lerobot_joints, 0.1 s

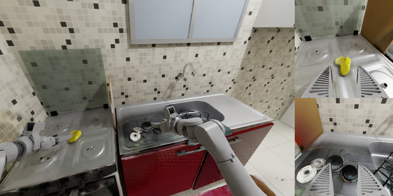R joints -41 -15 -17 -120 22 -67 -3, 643 -43 90, 75 35 -57, 42 -91 0, 77. L joints 60 12 -39 -126 16 63 -54, 519 503 96, 81 1 -59, 1 -100 1, 77. Base. Camera 48 25 616, 87 1 -50, 1 -100 0
{"right_j1.pos": -40.6, "right_j2.pos": -14.7, "right_j3.pos": -17.3, "right_j4.pos": -119.5, "right_j5.pos": 21.6, "right_j6.pos": -67.2, "right_j7.pos": -3.0, "right_grip.pos": 64, "left_j1.pos": 59.7, "left_j2.pos": 12.0, "left_j3.pos": -39.1, "left_j4.pos": -125.8, "left_j5.pos": 15.7, "left_j6.pos": 63.0, "left_j7.pos": -53.6, "left_grip.pos": 64, "forward.pos": 0.0, "left.pos": 0.0, "turn_left.pos": 0.0}

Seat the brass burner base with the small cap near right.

{"right_j1.pos": -37.6, "right_j2.pos": -22.6, "right_j3.pos": -19.5, "right_j4.pos": -115.6, "right_j5.pos": 31.8, "right_j6.pos": -63.8, "right_j7.pos": -4.9, "right_grip.pos": 65, "left_j1.pos": 59.7, "left_j2.pos": 12.0, "left_j3.pos": -39.1, "left_j4.pos": -125.8, "left_j5.pos": 15.7, "left_j6.pos": 63.0, "left_j7.pos": -53.6, "left_grip.pos": 65, "forward.pos": -0.3, "left.pos": 0.2, "turn_left.pos": 0.0}
